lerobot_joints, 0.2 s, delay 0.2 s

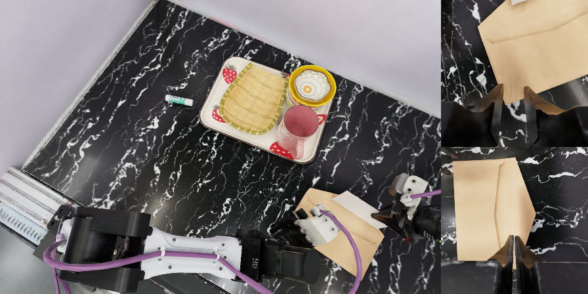R joints -12 115 91 -75 -45 -96, 366 -284 110, 6 72 -69, 99 -13 -6, 1. L joints -68 122 79 0 -33 -27, 269 -152 50, 73 -37 -57, -46 -89 -1, 26. Camera 148 1 766, 28 15 -95, 47 -88 0
{"right_j1.pos": -12.2, "right_j2.pos": 115.0, "right_j3.pos": 91.2, "right_j4.pos": -74.9, "right_j5.pos": -45.4, "right_j6.pos": -96.4, "right_grip.pos": 1, "left_j1.pos": -68.4, "left_j2.pos": 122.3, "left_j3.pos": 78.8, "left_j4.pos": -0.1, "left_j5.pos": -32.6, "left_j6.pos": -26.8, "left_grip.pos": 30}

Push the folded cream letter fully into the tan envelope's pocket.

{"right_j1.pos": -12.3, "right_j2.pos": 115.5, "right_j3.pos": 89.5, "right_j4.pos": -78.6, "right_j5.pos": -47.1, "right_j6.pos": -97.4, "right_grip.pos": 0, "left_j1.pos": -68.4, "left_j2.pos": 122.3, "left_j3.pos": 78.8, "left_j4.pos": -0.1, "left_j5.pos": -32.6, "left_j6.pos": -26.8, "left_grip.pos": 29}
